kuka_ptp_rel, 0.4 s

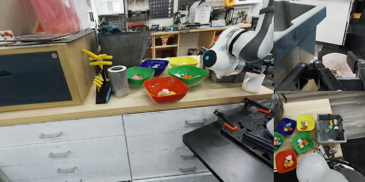R joints -6 12 4 -160 -87 107 -9, 280 -235 115, -5 -95 -32, -100 5 -1, 49. Camera -98 578 398, 82 -33 -47, -41 -91 -7

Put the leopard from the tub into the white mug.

PTP_REL {A1 5.05, A2 -17.37, A3 4.81, A4 -5.31, A5 13.02, A6 -3.33, A7 -12.02}
GRIP(48.2)
